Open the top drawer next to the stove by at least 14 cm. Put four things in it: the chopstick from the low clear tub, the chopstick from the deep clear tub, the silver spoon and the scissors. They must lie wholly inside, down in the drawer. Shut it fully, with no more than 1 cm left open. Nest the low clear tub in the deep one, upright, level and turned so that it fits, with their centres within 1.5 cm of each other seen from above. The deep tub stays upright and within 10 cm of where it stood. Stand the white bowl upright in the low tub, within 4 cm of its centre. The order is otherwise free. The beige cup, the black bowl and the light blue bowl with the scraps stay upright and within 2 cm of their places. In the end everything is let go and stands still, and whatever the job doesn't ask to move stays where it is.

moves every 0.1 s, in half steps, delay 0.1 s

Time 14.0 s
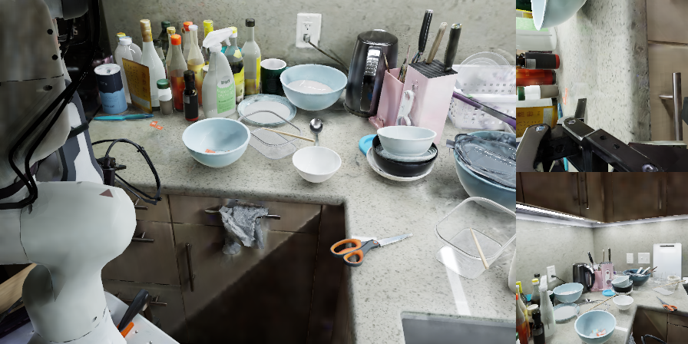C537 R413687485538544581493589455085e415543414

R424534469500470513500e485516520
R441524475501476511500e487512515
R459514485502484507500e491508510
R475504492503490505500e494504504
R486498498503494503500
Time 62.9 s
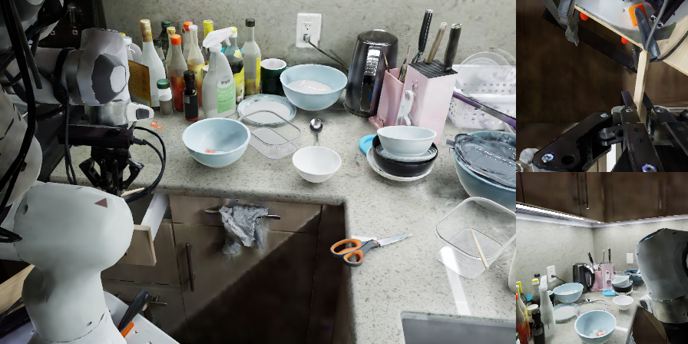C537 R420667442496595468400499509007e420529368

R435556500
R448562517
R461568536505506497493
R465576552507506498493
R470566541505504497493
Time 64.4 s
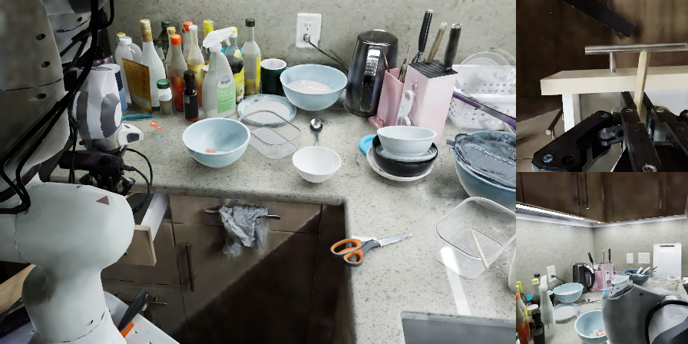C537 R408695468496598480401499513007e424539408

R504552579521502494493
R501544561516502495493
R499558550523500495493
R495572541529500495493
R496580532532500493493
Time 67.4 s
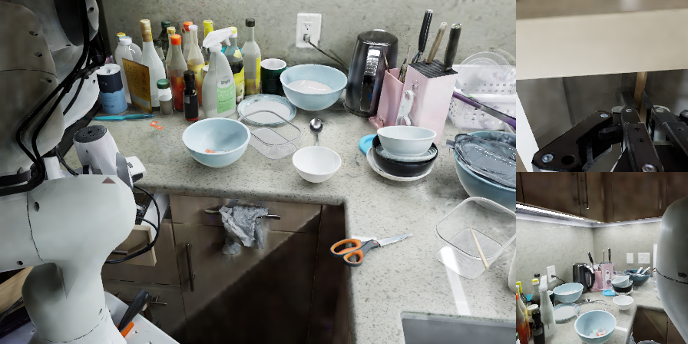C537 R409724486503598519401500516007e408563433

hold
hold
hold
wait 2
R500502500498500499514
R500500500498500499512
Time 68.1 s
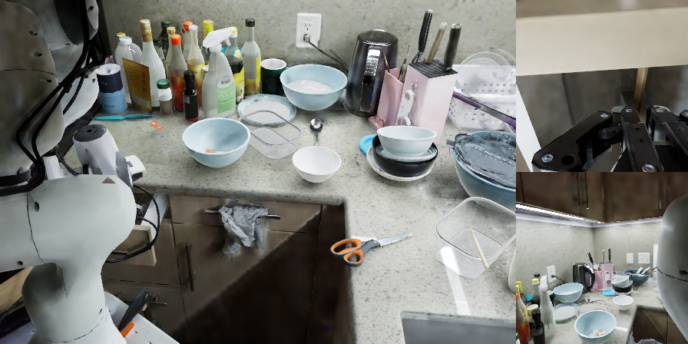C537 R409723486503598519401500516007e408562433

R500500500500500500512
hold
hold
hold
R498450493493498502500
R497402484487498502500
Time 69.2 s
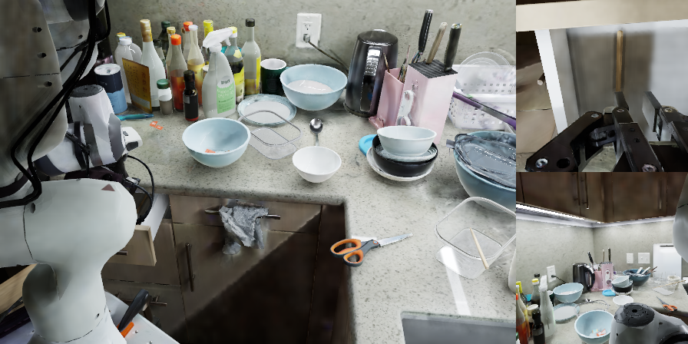C537 R408702484501600507401500516019e418545416

R560378458484498503515
R591380464487500502515
R604406470493500502513
R603432474
R595454478497500501500
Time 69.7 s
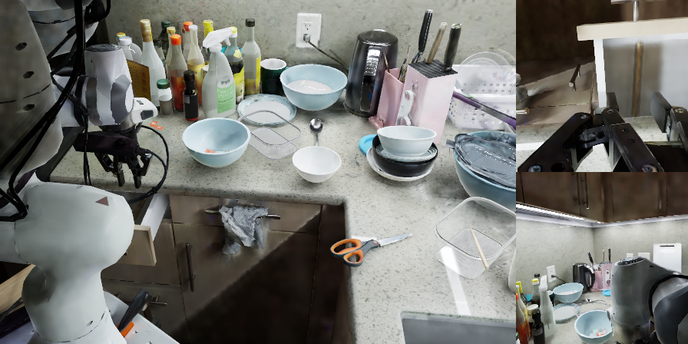C537 R421681478500600498401500517034e424534396

R572474485
R573476490
R576474493500502500500
R587470492
R575472495
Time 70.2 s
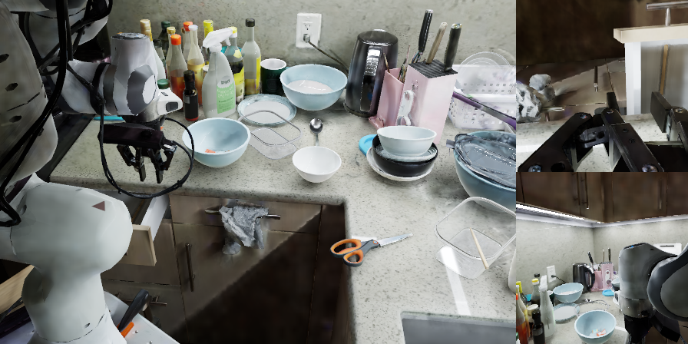C537 R435675475499600496401500517034e426532389

R579470496500502500500
R581468497
R591466498499504502500
R577470504
R580470505
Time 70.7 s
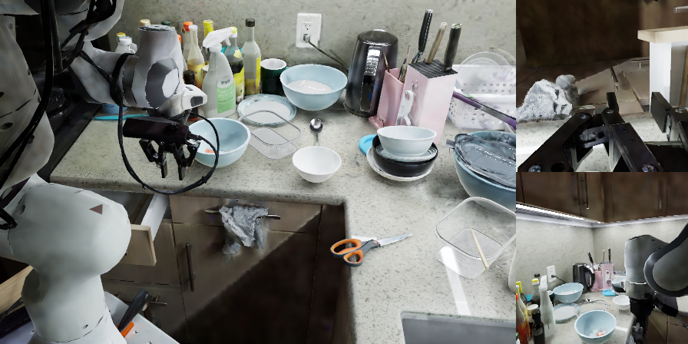C537 R450670472499600495402500519034e428531385

R583468503500502500500
R594466503
R580472505498502499500
R585472502
R590472500
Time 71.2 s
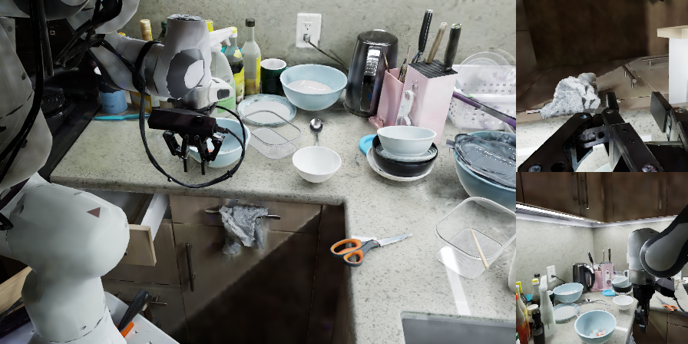C537 R463665470497600494402499521034e429530382

R600470496499502497500
R589476499
R592476496497502497500
R597478493
R606476490
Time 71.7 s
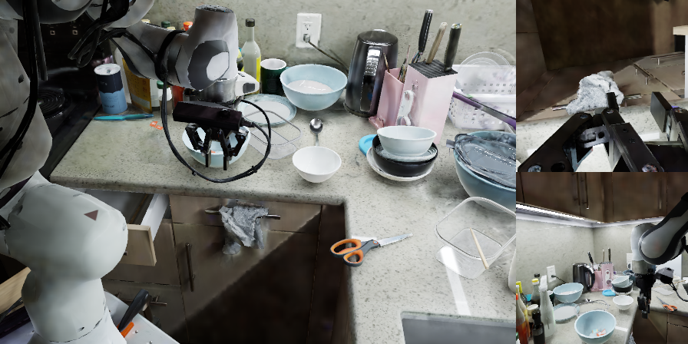C537 R476660468496600494403498523034e431530382

R595484493495500496500
R600486490495500496500
R604490489493500496500
R613490488493500496500
R602496491494500494500
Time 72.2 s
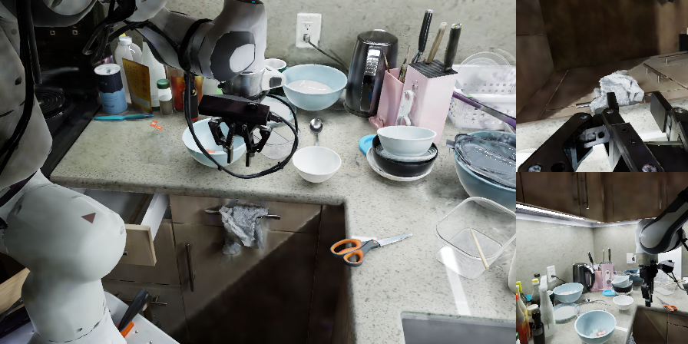C537 R489654464495600494403496524034e433530381

R607496488494500494500
R610498485494500494500
R618496479492500493500
R604498483492500493500
R607500480491500495500
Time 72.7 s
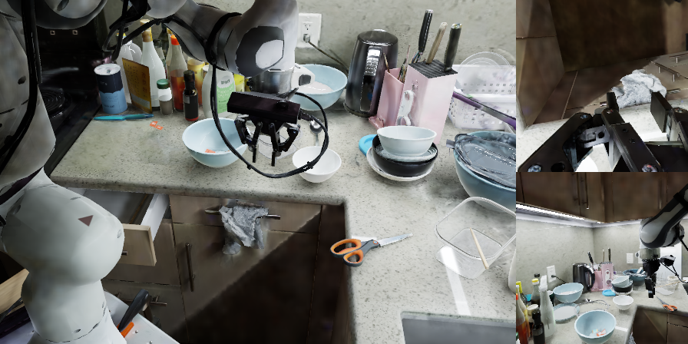C537 R503651460494600494403496526034e436531383

R610500477491500495500
R620500471491500495500
R606504477491500495500
R607504473491500495500
R608506472491502495500
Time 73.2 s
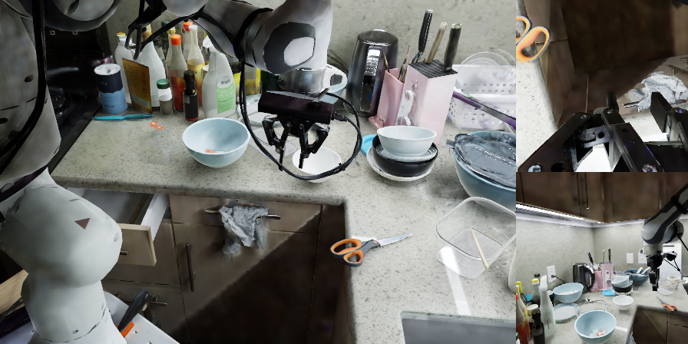C537 R517649455494600492404496527034e440532385

R615506468491502495500
R603506472493500496500
R606508471493500496500
R607510469493500496500
R614510465493502496500
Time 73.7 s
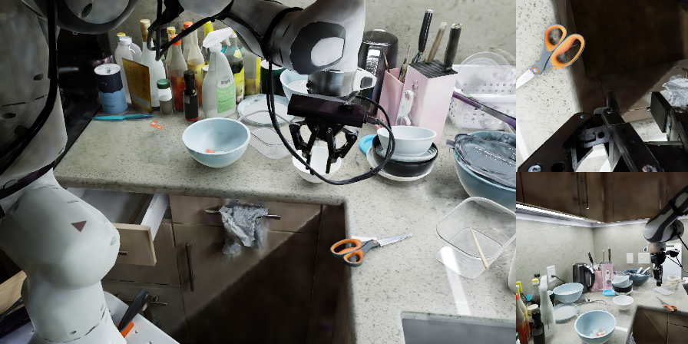C537 R530647449495599491404497528034e445534388

R600510471492502498500
R601512467492502498500
R603514466494502498500
R611514462494502498500
R596516468
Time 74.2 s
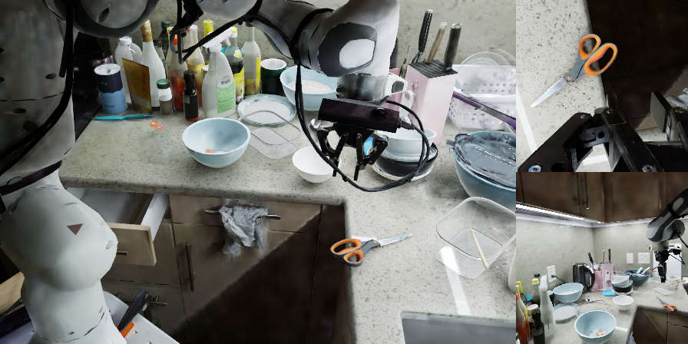C537 R544647441495599489404498529034e450537391

R599516467494502498500
R601516465494502498500
R611516460494502498500
R599516467494502498500
R602518463494502498500
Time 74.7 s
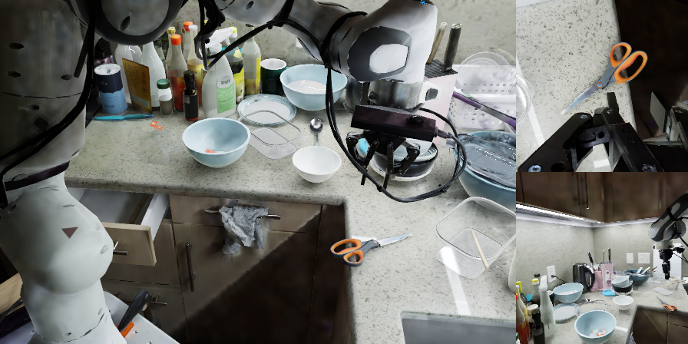C537 R557646434494599488405498530034e457540394

R605518460494502498500
R613518456494502498500
R598518462494502498500
R601520461494502498500
R603520460492502498500
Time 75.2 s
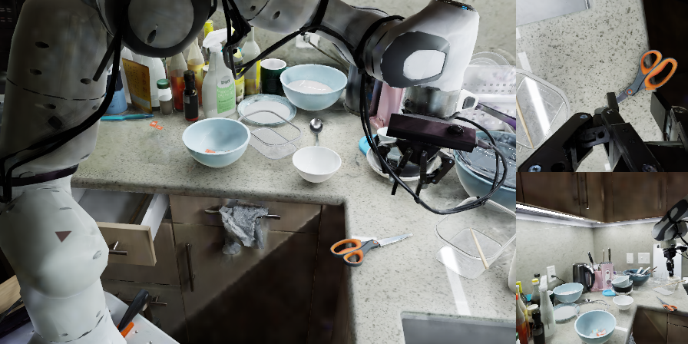C537 R570646426494599488405498531034e465545396

R613520456492502498500
R600520463492500498500
R603522460494500498500
R606524458494502498500e581576503
R611522454494502498500
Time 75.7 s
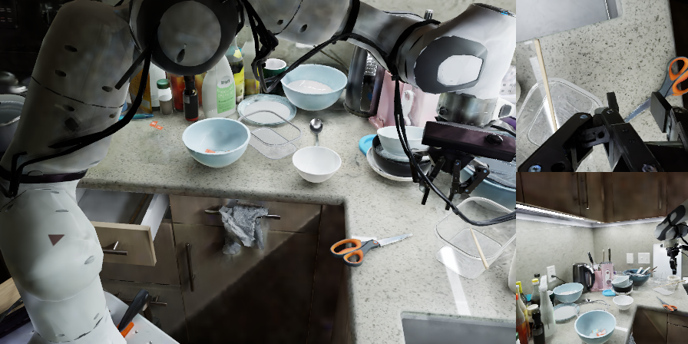C537 R582646419493599486405498532034e473552397

R599524460494502498500
R593524465494500498500
R584526474
R576526480
R571526483
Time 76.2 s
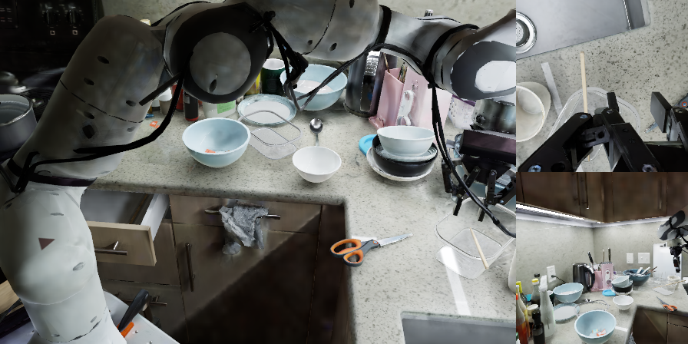C537 R594645411493599485406498533034e482560395

R564526485497500497500
R557526485
R550526487
R548526488
R546526487496502499500
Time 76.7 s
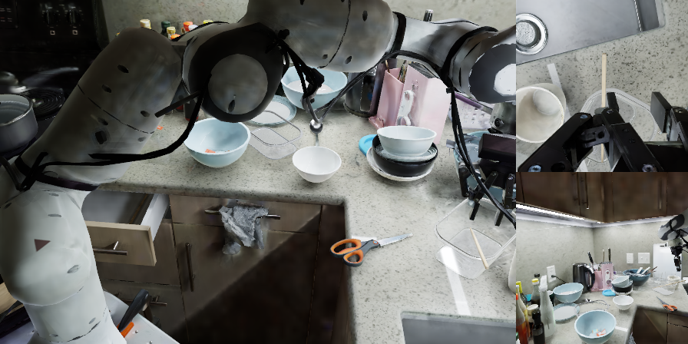C537 R600645409493599484406499533034e487566395

R544526487
R541526490
R536528493
R531528495
R528526498
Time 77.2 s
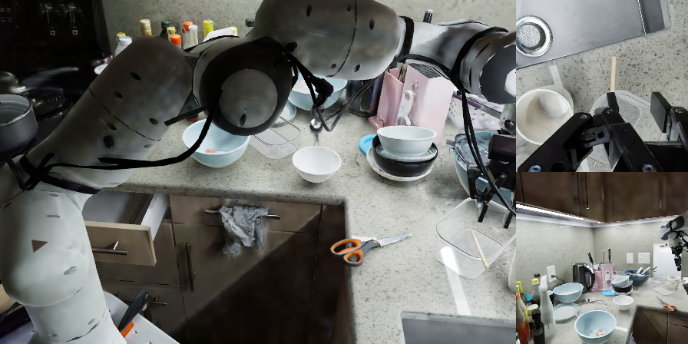C537 R603645407492598484406498534034e490571394

R526526498
R524524497
R522524497
R518516497
R513506500
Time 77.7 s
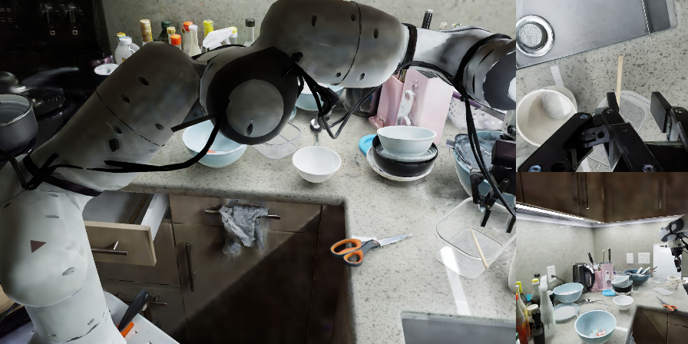C537 R605648407492598483406499534034e492574394

R508498502
R501492503
R497492501
R496496499
R494498498
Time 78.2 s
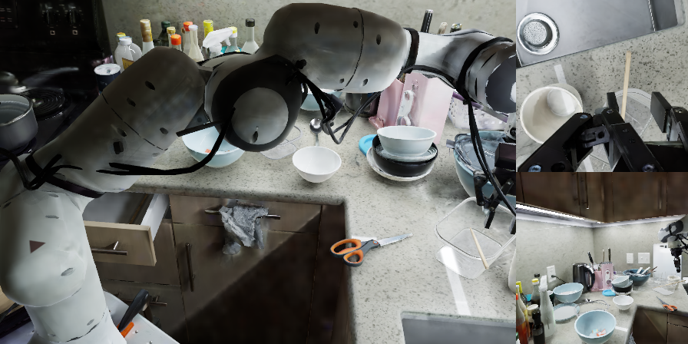C537 R607649407494598483406500534034e493576394

R492498498
R492498498
R492498498
R492498498
R492498498
R492498498
R494498498
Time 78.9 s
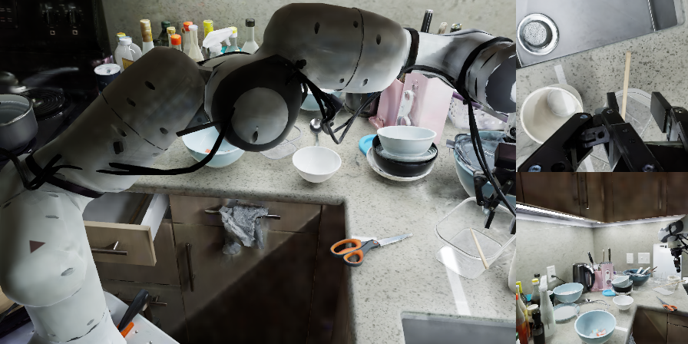C537 R607649407494598483406500534034e493576394

R496498499
hold
hold
hold
hold
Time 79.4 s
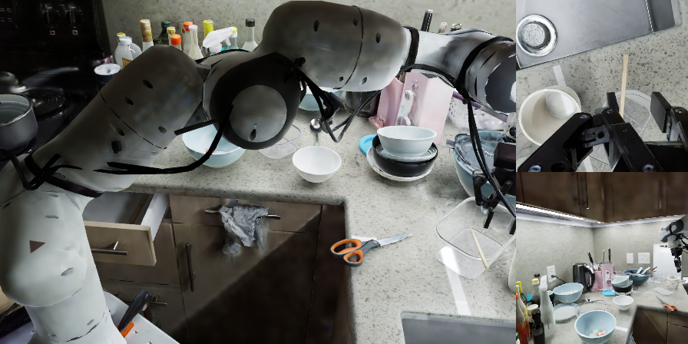C537 R606649407493598483406499535034e493575394

hold
hold
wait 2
R501524498
R499548497501498498500
R499568497
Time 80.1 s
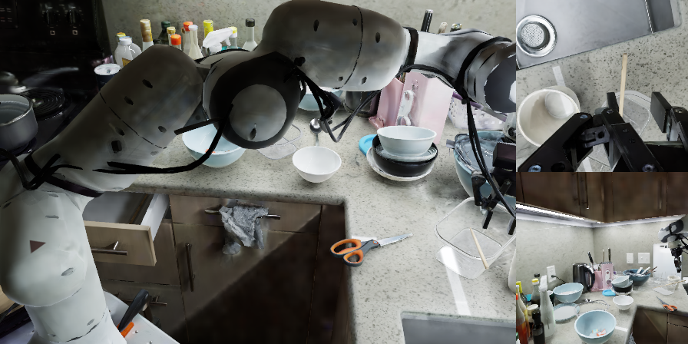C537 R606650407493598483406499534034e493575394

R497580497501496498500
R496556499
R499550496
R502544494
R504542493
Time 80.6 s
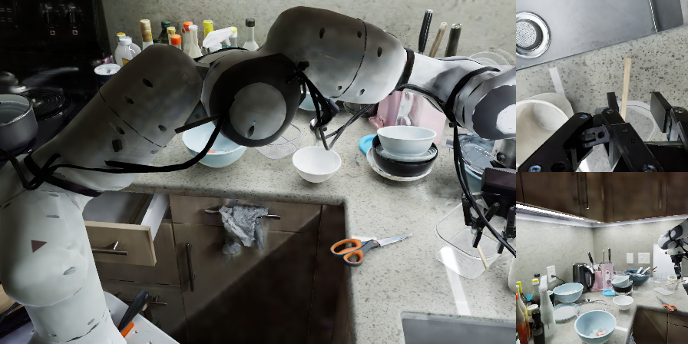C537 R604661406493598483406499534034e492575395

R506532494
R506530494
R508528496
R509528497
R510526495
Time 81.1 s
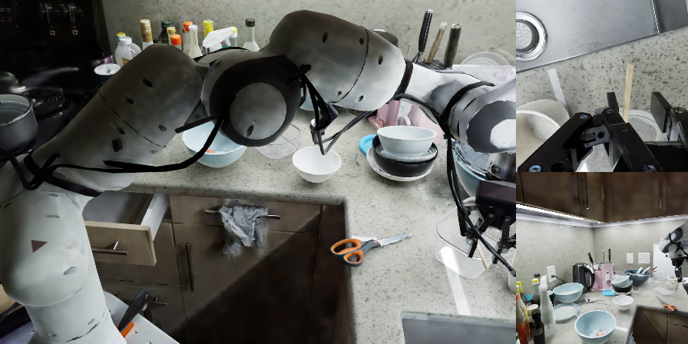C537 R604667405493598483406499534034e492575395

R510526495
R512526495
R512528495
R514522496
R514518496
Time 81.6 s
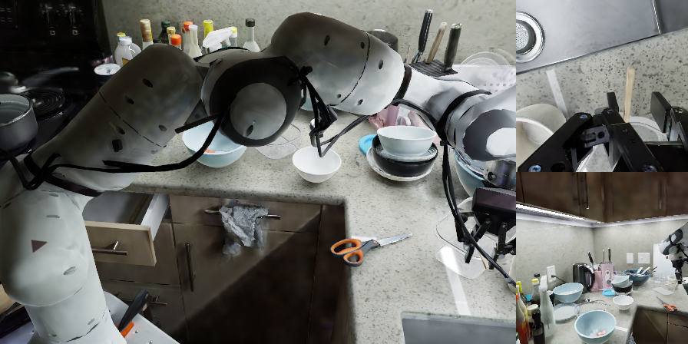C537 R603670405493598483406499534034e492575395

R516514497
R515512499
R517510499
R517510499
R515510499
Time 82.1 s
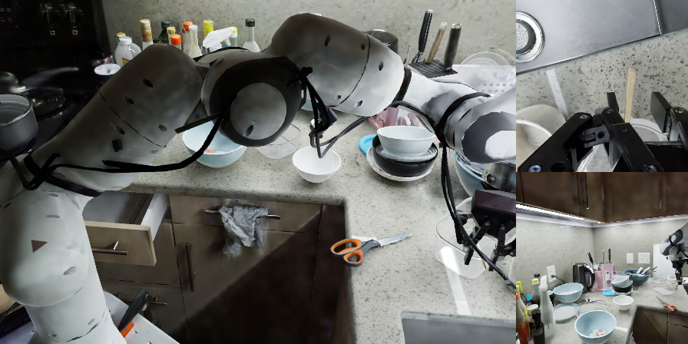C537 R603671405493598483406499534034e492575395

R513508498
R511506497
R509500499
R507498498
R505496497
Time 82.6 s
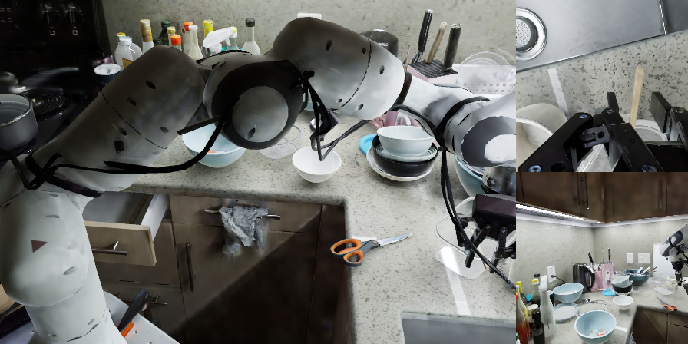C537 R604672405494598483405500532034e493576395

R503498499
hold
hold
R497500503
R495500503
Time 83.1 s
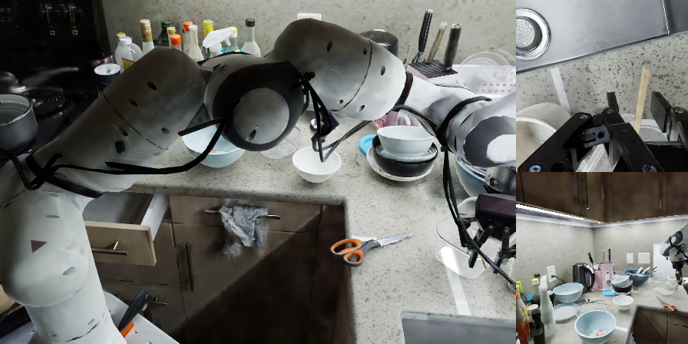C537 R605672404495598483405501532034e493577395

R495500503
R496498501
R496498501
R496498501
R496498501
hold
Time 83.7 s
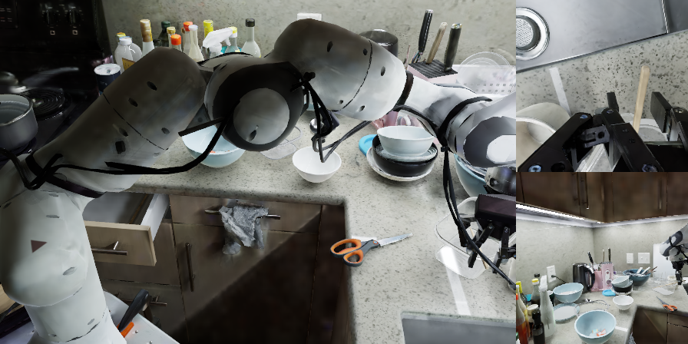C537 R605672405494598483406500533034e493577395

hold
hold
R500498500500498500466
R500498500500498500466
R500498500500500500468
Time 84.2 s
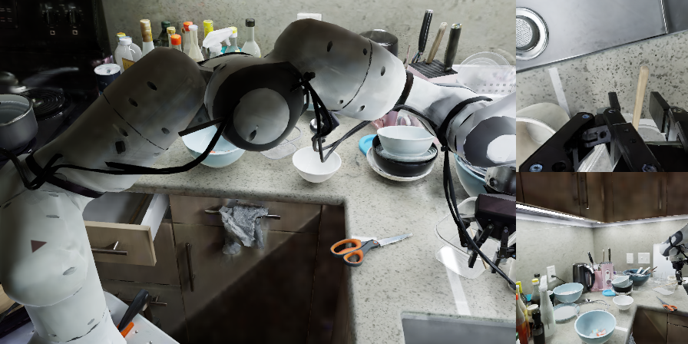C537 R605672405494598483405500532027e493577395

R498500499500500500478
R498500499500500500487
R498500499500500500495
R498500499500500500495
R498500499500500500495
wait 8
R498476499
R498452499
R497404501
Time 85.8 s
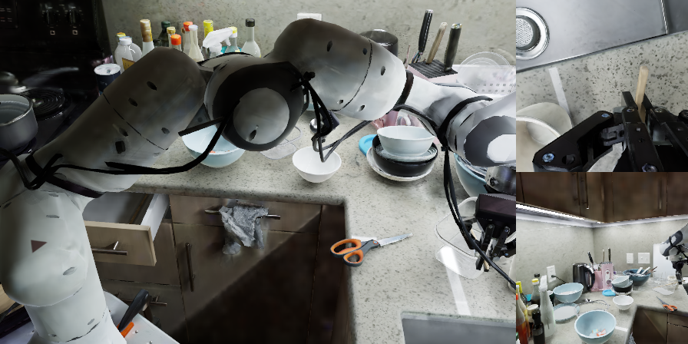C537 R605671404494598483405500532005e493576395

R499364504
R494336504
R488326505
R462368509
R439414514496498501495
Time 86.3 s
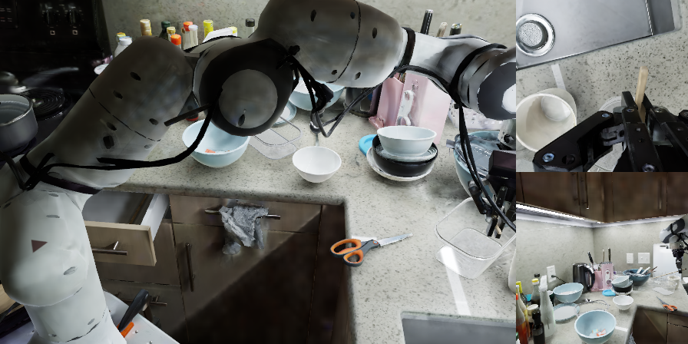C537 R604648406494599485405499532005e489569394

R417454517493496502495
R425482510491498501495e441428494
R419496510492498499495e434424489
R417502511492500498495
R405504516495500496495
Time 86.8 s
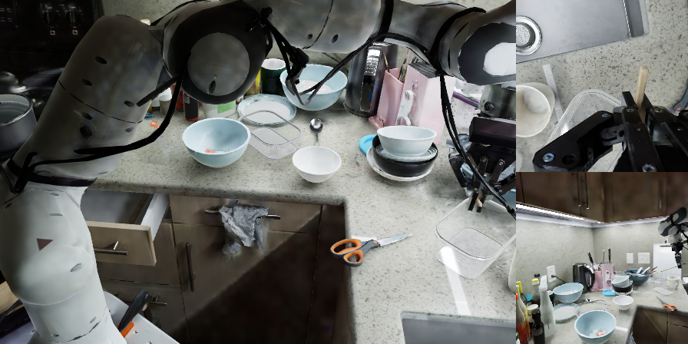C537 R592639409492598483405498530005e481558394

R417500516496500494495
R414498519496500494495
R410496519496500494495
R403496521496498494495
R421496517496498492495
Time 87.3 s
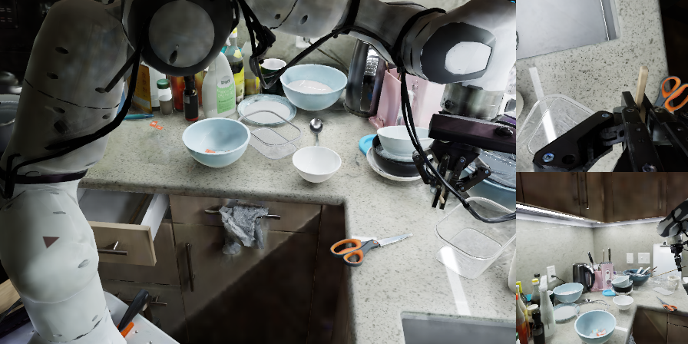C537 R577640413491598482404496529005e470548393

R419496518494498492495
R417496517495500490495
R412496520494500492495
R427494519495500490495
R425492518495498490495
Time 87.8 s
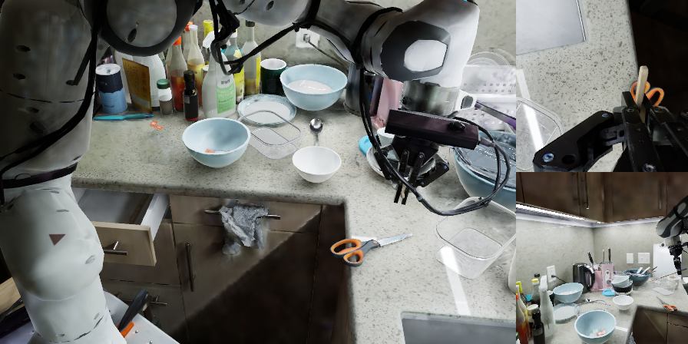C537 R561641418490598480404496528005e460541390

R422492519495498490495
R415494521495498490495
R431494518497498491495
R429492517497498489495
R427492517497498489495
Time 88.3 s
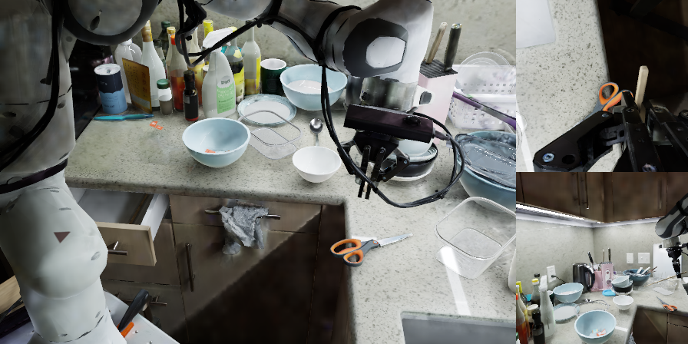C537 R546642422489597479404495526005e451536386

R420492521495498488495
R436492517495498488495
R433490520495498488495
R433492520495498488495
R426492522495498488495
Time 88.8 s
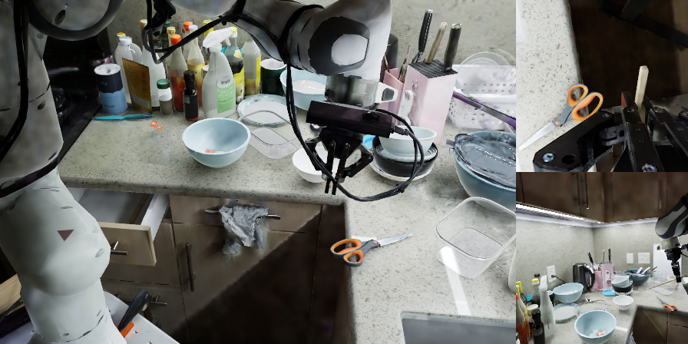C537 R531643426489597478403495525005e443532382

R439492518495498488495
R438490518498498487495
R435492519498498487495
R428492521498498487495
R442492517498500487495
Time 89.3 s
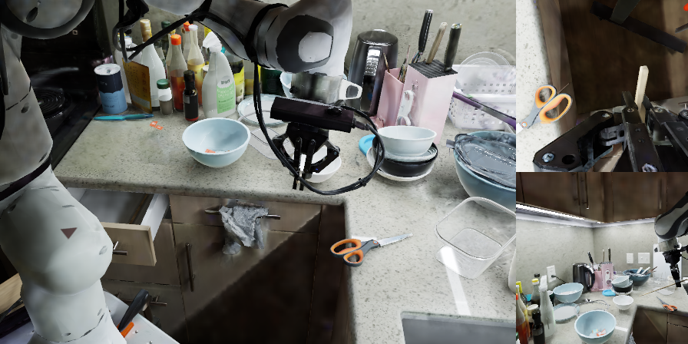C537 R516644430489597476403494523005e436530377

R439494518498500487495
R436496517498498487495
R426498520498498487495
R441496519498498487495
R439496520498500487495
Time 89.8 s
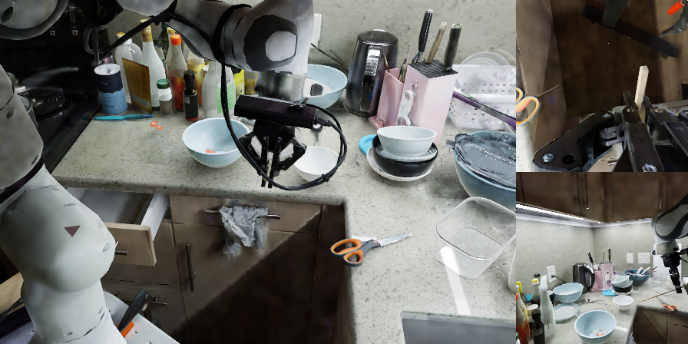C537 R501645433489596474402495522005e430529373

R435498519500500487495
R426502520500500487495
R439500518501500490495
R434502521503500490495
R430504522503502490495
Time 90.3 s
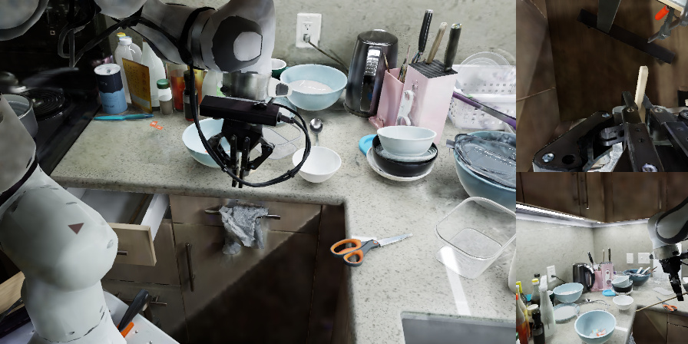C537 R487647435491595471402497519005e425529369

R421506523503502490495
R434504521503502490495
R433506520503500490495
R429508519505500491495
R420512521505502491495
